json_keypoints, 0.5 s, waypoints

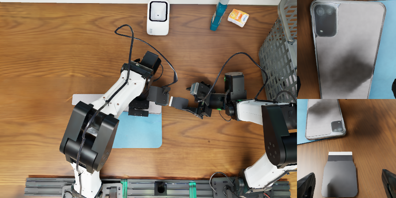R 315 -97 38, 28 81 -51, 95 -30 4, 72. L 316 76 48, 0 0 -100, -99 13 0, 98. Camera 41 60 919, 31 -1 -95, -5 -100 0
{"right": {"points": [282.3, -194.5, 99.0, 271.4, -82.9, 36.0, 359.5, -110.7, 39.4]}, "left": {"points": [316.2, 76.2, 167.9, 258.2, 83.8, 47.8, 374.8, 68.3, 48.1]}}

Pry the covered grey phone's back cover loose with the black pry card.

{"right": {"points": [276.5, -192.1, 75.4, 261.9, -81.8, 11.2, 349.4, -109.4, 9.6]}, "left": {"points": [315.4, 81.9, 143.1, 255.1, 89.3, 24.1, 371.6, 73.4, 22.2]}}
